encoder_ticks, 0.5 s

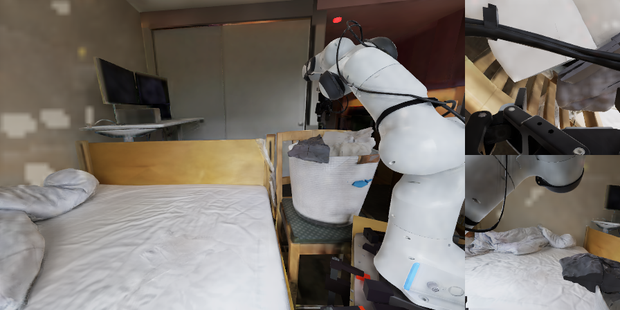R joints -35 43 -52 -59 34 90 -61, 314 -651 460, 1 1 -100, 32 95 1, 89. Camera 142 568 558, 54 -81 -24, -83 -55 -4
1645,2536,1457,1371,2430,3072,1358,89

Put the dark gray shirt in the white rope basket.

1621,2450,1454,1510,2381,2890,1396,89
